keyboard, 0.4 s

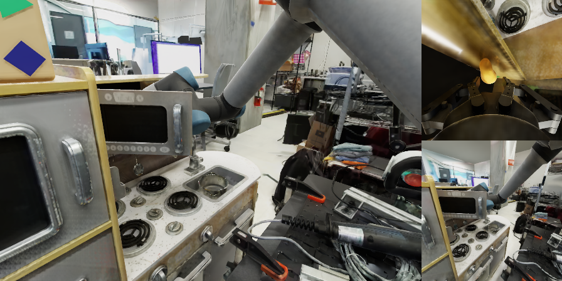R -309 191 607, -86 50 -11, 24 20 -95, 58. Camera 473, 1 35 94, 100 -3 0

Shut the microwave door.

> d22 r8 s4 i1 q1
